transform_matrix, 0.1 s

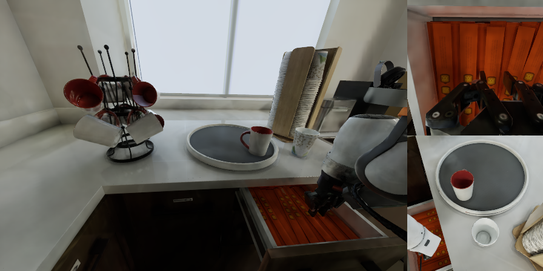R 297 -21 -87, 0 0 -100, 49 87 0, 31. Camera 268 490 336, 74 -52 -42, -56 -83 3
matrix: -0.871 0.491 0.003 0.297 0.491 0.871 -0.001 -0.021 -0.003 0.001 -1.000 -0.087; gripper: 0.031

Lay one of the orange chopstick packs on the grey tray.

matrix: -0.864 0.503 0.007 0.291 0.503 0.864 -0.003 -0.016 -0.007 0.001 -1.000 -0.100
